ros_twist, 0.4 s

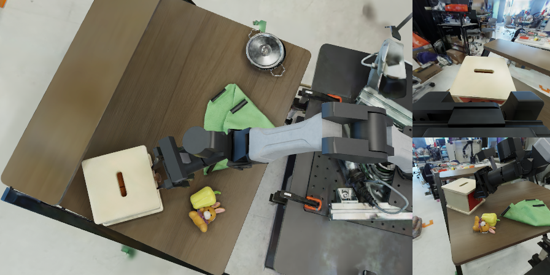R 564 193 76, 74 54 -41, 59 -81 1, 44. Camera 417 316 1199, 6 -22 -97, -96 -28 1

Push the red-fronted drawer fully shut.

twist: {linear: {x: -0.001, y: 0.001, z: 0.002}, angular: {x: 0.00, y: 0.01, z: 0.01}}
gripper: {position: 0.044}
